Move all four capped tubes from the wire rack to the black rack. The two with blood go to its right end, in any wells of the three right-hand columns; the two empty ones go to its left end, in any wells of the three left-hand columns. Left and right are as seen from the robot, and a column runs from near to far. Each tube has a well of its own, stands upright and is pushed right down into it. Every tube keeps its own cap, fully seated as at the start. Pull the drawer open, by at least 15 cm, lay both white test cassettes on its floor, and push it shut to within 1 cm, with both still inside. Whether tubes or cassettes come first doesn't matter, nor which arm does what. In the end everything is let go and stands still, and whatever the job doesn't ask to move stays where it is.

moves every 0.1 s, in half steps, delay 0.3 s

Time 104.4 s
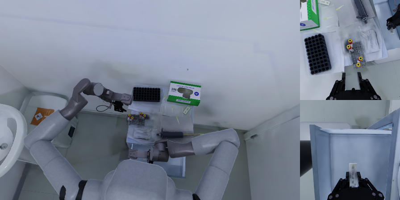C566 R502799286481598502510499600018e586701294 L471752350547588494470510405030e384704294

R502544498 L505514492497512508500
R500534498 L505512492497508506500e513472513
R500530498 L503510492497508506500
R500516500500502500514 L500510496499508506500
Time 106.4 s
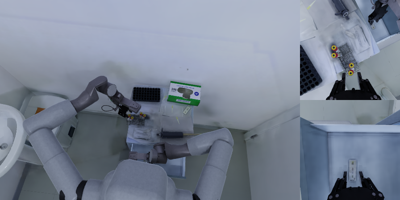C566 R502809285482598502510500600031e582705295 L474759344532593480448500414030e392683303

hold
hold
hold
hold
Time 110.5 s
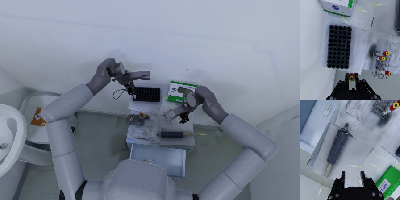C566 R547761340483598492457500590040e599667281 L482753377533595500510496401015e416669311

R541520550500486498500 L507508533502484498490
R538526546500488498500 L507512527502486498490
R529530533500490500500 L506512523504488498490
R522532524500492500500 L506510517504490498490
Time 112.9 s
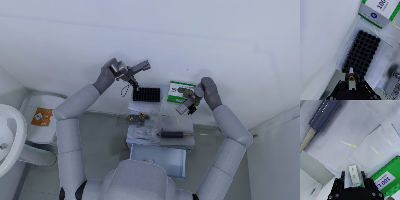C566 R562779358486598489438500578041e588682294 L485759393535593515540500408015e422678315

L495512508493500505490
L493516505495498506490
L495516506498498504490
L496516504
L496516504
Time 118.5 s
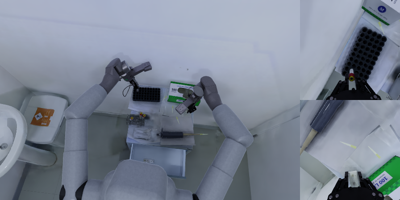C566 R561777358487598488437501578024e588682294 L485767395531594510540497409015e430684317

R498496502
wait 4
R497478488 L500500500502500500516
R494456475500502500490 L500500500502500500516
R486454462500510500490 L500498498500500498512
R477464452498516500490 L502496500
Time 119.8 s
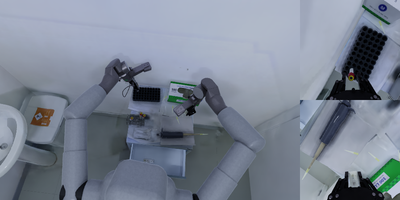C566 R557769349485598489445502584024e594674287 L485767394531595510540497408029e429683316

R466492436496522498490 L494470455506510505500
R466494436496522500490 L495486443508508505500
R468496437496522500490 L498496434506508503500
R468498437496520500490 L499496432504508502500
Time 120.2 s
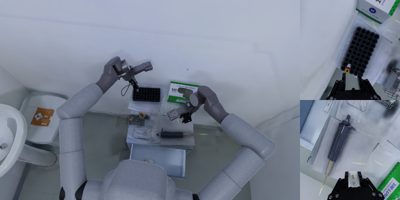C566 R551766337484598489462505593024e600670281 L484758391528595513535502406029e424676315

R466502436496518500490e520512480 L496498433504508502500
R466504438496518500490e520518482 L496498433504508502500e450500481
R464508436496516500490 L496498433506508505500e454502481
R466510436496516500490 L498498436506508503500
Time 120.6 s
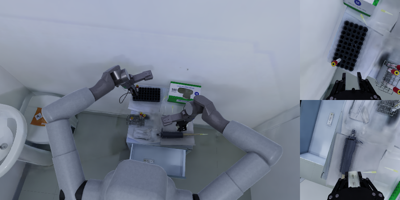C566 R544766325483598489479507597024e604668276 L483758378526595515531507405029e413672311

R466512436496514500490 L499500432504508502500
R466514436496512500490 L496498435506508503500
R466516436498510500490 L498498438506508503500
R466518436498510500490 L496498439504508504500e480482482
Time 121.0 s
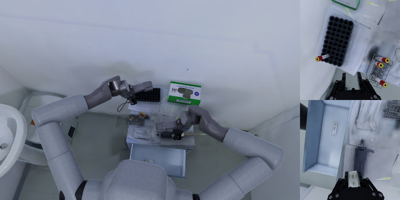C566 R537767313482598489492509599023e607671274 L482759365524596517526511404029e404672308

R466522434496510500490e506538503 L497498449504506502500e487476485
R468524437496508500490e503540506 L496498459506506503500
R468532439498508502490 L495498465504504502500
R469538443498508500490 L497498470502504502500
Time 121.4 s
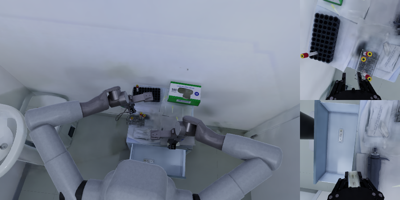C566 R530770301482598490501510599023e608675273 L481759353522596518521514403029e399671305

R475548445498506500490 L498496478e499478492
R476554454500502500490e488536519 L500496480e503472490
R482562460500502500490e484530523 L497496486504504502500
R489566471502500498490 L499498486
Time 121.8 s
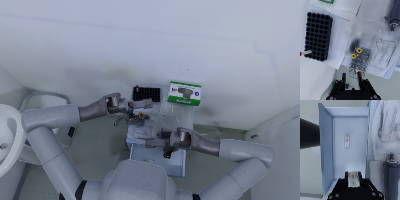C566 R524777291481598492509510599023e608684275 L480760346521596519518516403029e397669303

R494570475502500498490 L499498486
R496572484504500498490 L499498486e505478492
R497574486504500498490e478532520 L499498486504502500500e507472493
R497574486504500498490e476530522 L497496490506504503500
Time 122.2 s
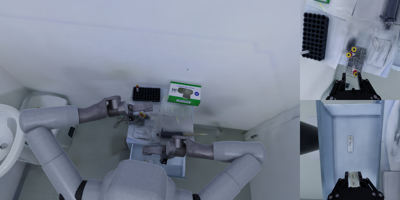C566 R521789286481598495511507599023e606692279 L480759343521596520516517403029e397665302

R501566488504498496490 L499498490
R501560490
R499552492502500498490 Le508482497
R501546494 Le509480495
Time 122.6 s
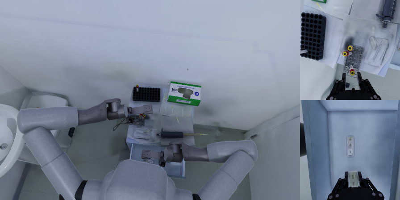C566 R520803284481598500511502599023e602699282 L480759340520596521515518403029e398662300

R499536492 L498496502
R502530496
R502518498500498500514
R502508498500498500511
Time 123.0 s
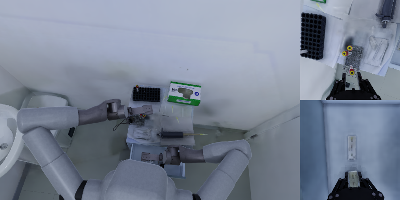C566 R519812283482598502511500599023e599704283 L480759340520596521515518403029e399660300

R500502498500500500507
Re503508494
R500492500
R502484498
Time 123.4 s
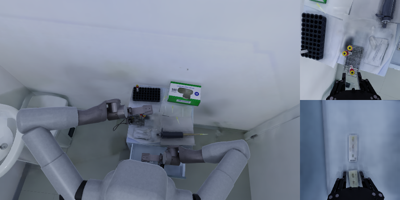C566 R520815283482598501511500599033e599706283 L480759340520596522515519403029e399660300

R500480500
R500482500
R498484500
R498484500 Le506492499
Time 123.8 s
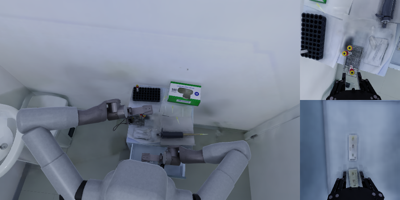C566 R520813283482598501511501599033e600706282 L480759340520596521515519403029e399660300

R500484502 Le506492499
R500490502
R500496502
hold
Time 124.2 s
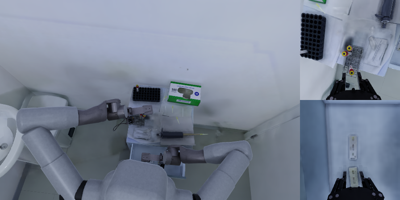C566 R520810283482598501511501599033e600704282 L480759340520596521515518403029e399659300

hold
R502486502503502508495 L498514502
R503474506506506517495 L496528504502500498500
R509462507508510525500 L494538503
R511454509509512531500 L492540501500500498500
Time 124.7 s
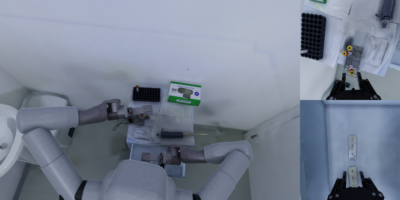C566 R519809283480598502511500599032e602703281 L480759340520595522515519403029e399659300

R515454507509514531500e569482388 L494532501e485534507
R516456504509516531500e560492375 L494524501e485532505
R513460491509516533500 L498512500500498498479
R514462483509516533500 L498504502500498498479
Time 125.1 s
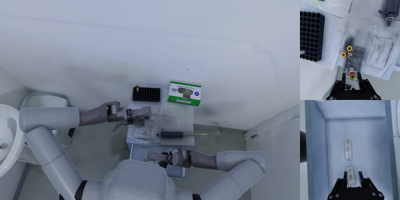C566 R520801285462592510517497598029e612698267 L479766341522595523514521403029e399662301

R515468469507516531500 L500500498498500498487
R516470461509516531500 L502500498500500500494
R515476447509516531490e501480384 L502500500500500500494
R516484435507516529490 L502502498500500500494
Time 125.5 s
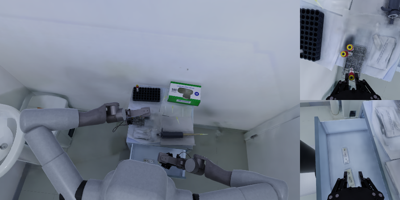C566 R521792284442578522528494596029e621695243 L478768341522595523515520403015e397666302

R519490425505516529494 L505478494
R519492425505516529500 L507454491
R517496427505514527490 L511432493500500498490
R513498427505512527490e505502529 L513426491498500498490
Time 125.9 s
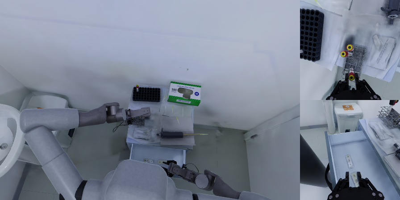C566 R523785275428559535539494592020e622691222 L478767341522595523515520403015e397666301

R509504449500508516495e507508535 L510448497
R491526445497504512500 L510466521498498496490
R483532448502506516500 L511474537495496493490
R471550449499500512500 L510478561499496494490
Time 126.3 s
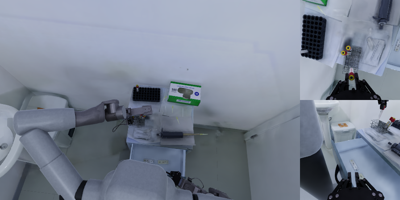C566 R526782263422541546549496587009e622690221 L480756339523595522515518403015e396661299

R463560464498496504500 L510490565498496496490e527488513
R460560476e480582524 L510502567496496496490e531496517
R462560478e477576508 L508504567496496496490
R464562478 L506506567494496495490
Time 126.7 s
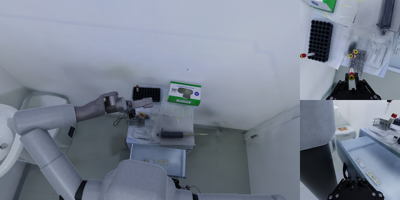C566 R523789256421534550553499585009e621703232 L483752346526595519517514403015e398660299

R464562480 L508508567496496496490
R470550499 L507506569496496496490
R477540514 L508506565494496495490
R490522537 L506506565496496496490e530528525
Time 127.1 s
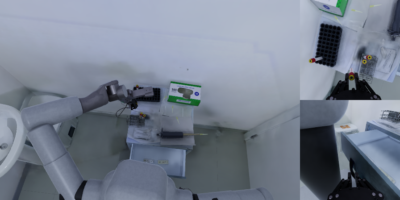C566 R515801253420534549552499585009e617717237 L485752359530594516519510402015e404660303

R501506554 L506508561496496498490e528530523
R509500575e506488505 L509508549496496496490
R510498579e506488503 L508508543
R513496578 L505512535498498498490
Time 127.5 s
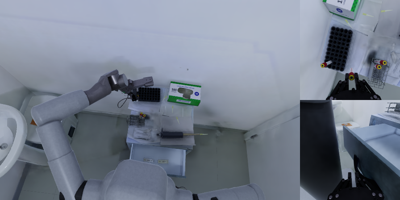C566 R512808255419535547551501586008e613724241 L486753371532594513521506402015e410664308

R513496578 L503514528496498498490
R512498580 L500514524
R512498580 L500512522500498498490
R512498580 L500512516
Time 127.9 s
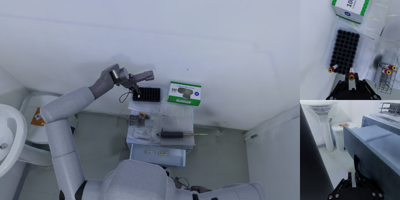C566 R513808268419535547550501586008e614722242 L488755378534593511522503403015e416668311

R510498579 L501510512
R511498577 L501510510498498500490
R511498573 L501512510
R511498557 L501514510
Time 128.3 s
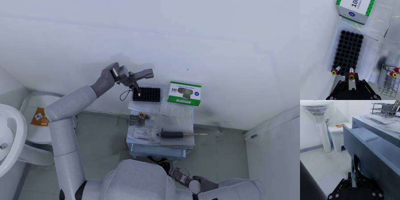C566 R514808281419535547551501586008e614721246 L488757382536593510523502403015e418670312

R508498545e498502500 L501514508498500498490
R505498533e498504498 L499508506
R505500527 L495504506
R504496498
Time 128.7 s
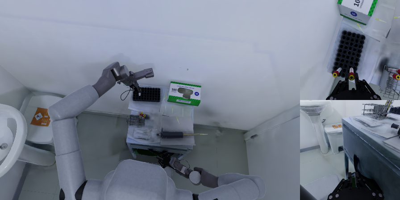C566 R515808292419534547551500586008e613720249 L489759383536593509524501403015e420672313

R504488476
R507476467500502500509
R507474465498500502508
R510474477500502500505
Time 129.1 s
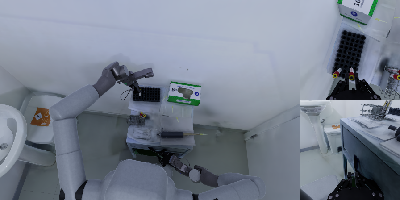C566 R516807294419534548551499586008e614720248 L489760384537593509524500403015e420673313

R508480481
R506484484498500500514
R505486488498498500514
R505486490500500500509
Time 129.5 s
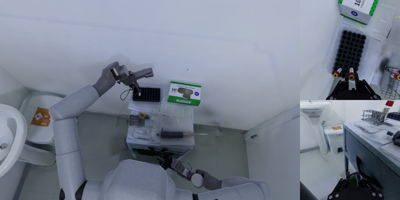C566 R517802289420534549552499585016e616716244 L489760384537593509524500403015e420673313

R505488492
R505488490
R505488490
R503492492
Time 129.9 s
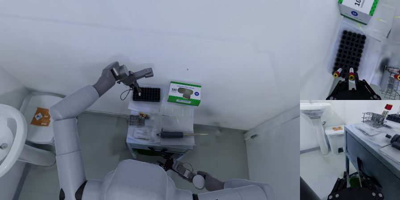C566 R518799287420534549552500585030e618713242 L489760384537593509524500403015e420673313

R500496496
hold
hold
hold
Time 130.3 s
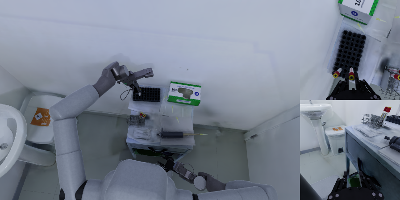C566 R519797286420534549552500585030e619712241 L489760384537593509524500403015e420673313

hold
L500506498506500503490
L500512498512500505490
L501510492508500505490
L501506494504500502490
L500508496504500500490
L500508496
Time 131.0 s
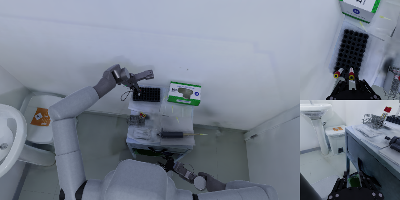C566 R519797286420534549552500585030e619711240 L488762384534593514524506403015e419673313

L503510494
L500514496
L500514498
L500512498
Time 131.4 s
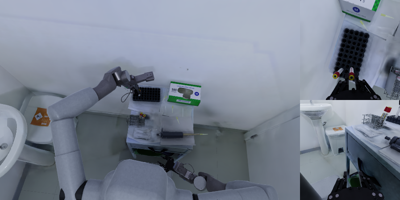C566 R519797286420534549552500585030e619711240 L488764384533593516524509403015e418673313

L500514500
L500514498
L500514498
L500514498
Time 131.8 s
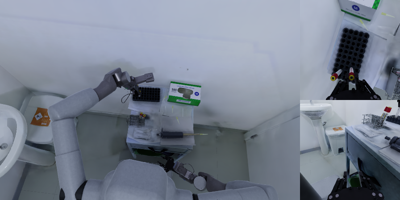C566 R519797286420534549552500585030e619711240 L488766384534593516524508403015e418674313

L500500500
L500500500500500500490
hold
hold
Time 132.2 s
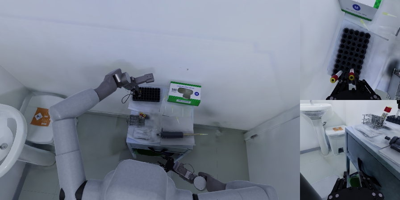C566 R519797286420534549552500585030e619711240 L489768384534593517524509403015e419675314

hold
hold
L500502498500500500516
L500502498500500500516
L500502498500500500512
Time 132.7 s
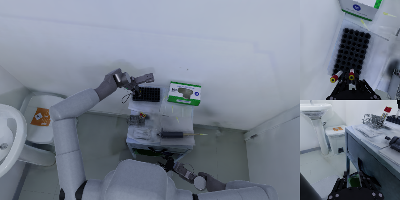C566 R519797286420534549552500585030e619711240 L489768385534592517524509403015e419675314

hold
hold
hold
hold
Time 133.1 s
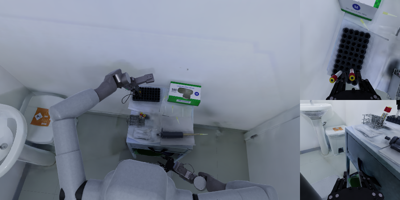C566 R519797286420534549552500585030e619711240 L489768384534592517524509403029e418676314

L500482500496508502500
L500464500494518501500
L502444504496526504500
L500440498493530505500
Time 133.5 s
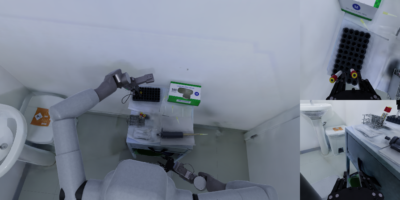C566 R519797286420534549552500585030e619711240 L489768383534593515523508403029e419675314

L504458476492532503500
L504482458492532503500e502496500
L508498442491532505500e498502500
L516500433490532503500
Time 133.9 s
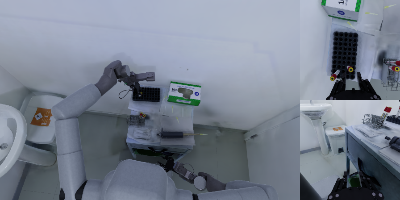C566 R519797286420534549552500585030e619711240 L489759381534594502502501400029e423671314

L513504431488534503500
L510502435490534503500
L508502438490532503500
L509500447492528503500
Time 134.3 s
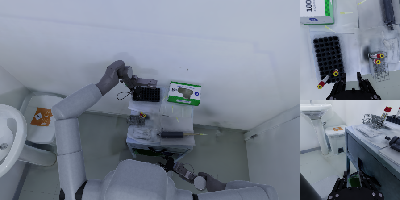C566 R519797286420534549552500585030e619711240 L490758369529595488479494402029e424670313

L508500461496520504500
L505500466496516504500
L503500472496516502500
L504500478496512502500
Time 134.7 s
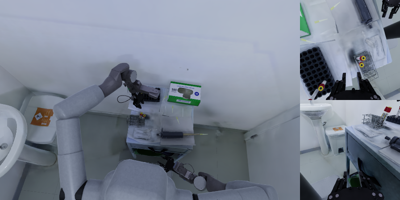C566 R519797286420534549552500585030e619711240 L492759357524594475459487410029e425670314

L504500482498510502500
L504500484498508502500
L501500488
L503498490500506500500
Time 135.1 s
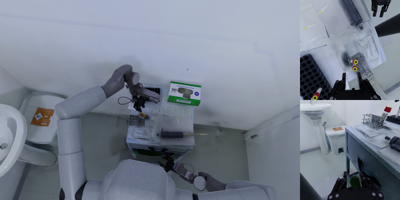C566 R519797286420534549552500585030e619711240 L493759351520594471451483414029e427669314

L503498488498508500500
L501498486498508500500
L503500492e512488497
Le510488497
